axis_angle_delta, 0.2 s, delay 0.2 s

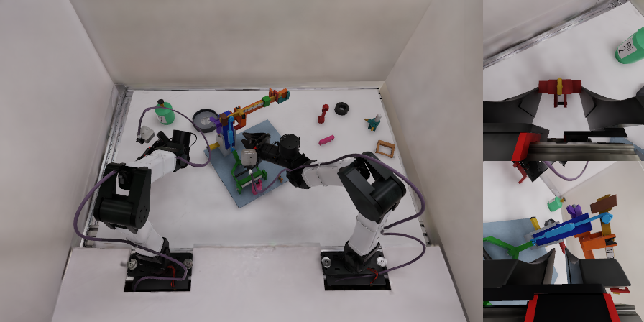R 379 35 154, 46 88 -11, 48 -14 87, 20. L 352 359 67, 43 76 -49, 88 -48 2, 84. Camera -169 41 950, 50 1 -87, -1 -100 -1

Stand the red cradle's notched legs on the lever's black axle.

right position: 0.0 0.0 0.0; gripper: 2.0
left position: 0.0 0.0 0.0; rotation: 0.53 0.28 -0.80 0.1; gripper: 9.5
